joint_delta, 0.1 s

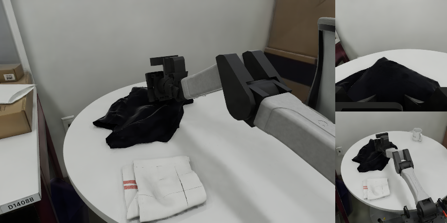R joints 14 172 141 15 -1 0, 722 185 54, 93 25 -27, 25 -97 -1, 57. Camera -54 298 406, 86 -17 -47, -20 -98 0

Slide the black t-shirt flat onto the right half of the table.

R500501496497508499501
